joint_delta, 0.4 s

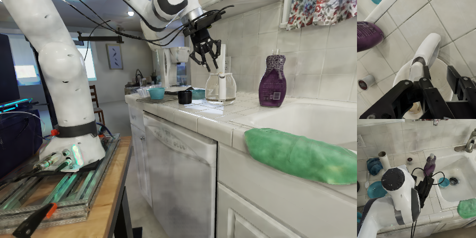R joints 19 -19 -6 -142 -14 146 -57, 517 104 370, 40 -1 -92, -91 15 -40, 25. Camera 271 -621 375, 12 95 -28, 99 -14 -4

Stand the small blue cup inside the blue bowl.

R504690346688710436166504
